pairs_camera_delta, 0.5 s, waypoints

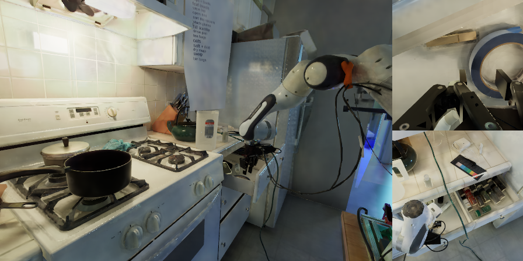R 293 236 1089, -9 96 25, -82 7 -56, 42. Camera 328, 5 -98 -21

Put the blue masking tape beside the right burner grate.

position x=-3 y=+41 z=+11 grip=-1
